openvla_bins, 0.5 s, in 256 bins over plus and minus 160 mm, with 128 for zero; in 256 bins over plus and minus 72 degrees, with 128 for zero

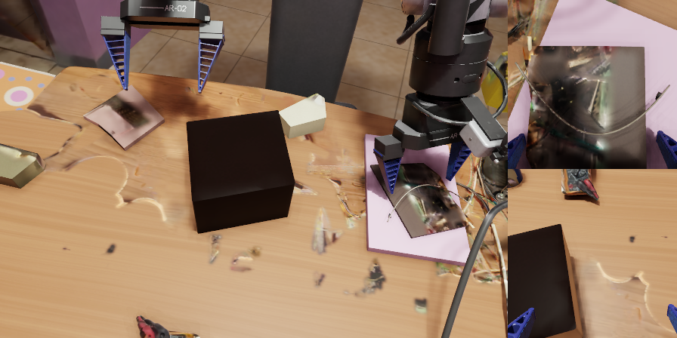R -129 -120 533, -4 100 0, -100 -4 -1, 103. L 265 20 595, 7 87 49, -96 19 -19, 103. Camera 519, 4 -61 -79

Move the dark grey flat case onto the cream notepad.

128 128 128 128 128 128 255 128 136 136 128 128 128 245
